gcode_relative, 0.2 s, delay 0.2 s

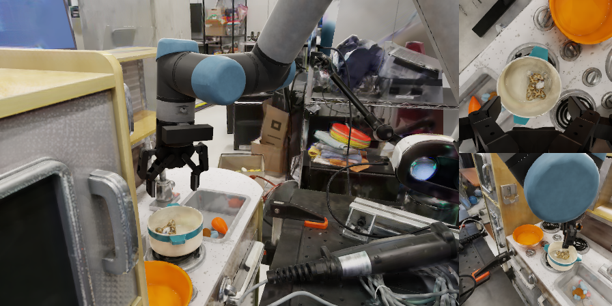R 571 -141 156, 6 6 -100, 63 77 8, 85. Camera 224 410 483, 35 -87 -36, -93 -37 0

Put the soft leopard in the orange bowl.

G91 G1 X0.6 Y-0.6 Z-2.6 A-0.2 B-0.3 C-1.1 S85.0
